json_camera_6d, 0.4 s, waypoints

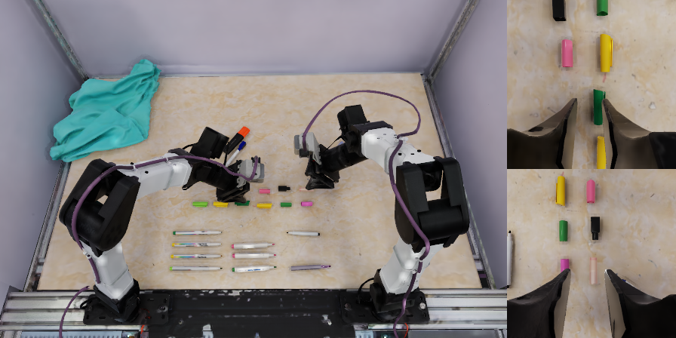R 144 27 1001, -74 34 58, 1 -86 51, 38. L -25 69 1031, 73 34 59, -1 88 -48, 24. Camera 969, -3 -49 -87
{"right": {"position": [0.144, 0.027, 1.001], "rotation": [-0.673, -0.384, -0.632, 0.007, -0.858, 0.514], "gripper": 0.038}, "left": {"position": [-0.025, 0.069, 1.031], "rotation": [0.682, -0.347, -0.643, -0.010, 0.875, -0.484], "gripper": 0.024}}

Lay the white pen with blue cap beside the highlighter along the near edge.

{"right": {"position": [0.153, 0.080, 0.955], "rotation": [-0.675, -0.274, -0.685, 0.006, -0.931, 0.366], "gripper": 0.038}, "left": {"position": [-0.044, 0.018, 1.002], "rotation": [0.651, -0.519, -0.553, 0.273, 0.841, -0.467], "gripper": 0.030}}
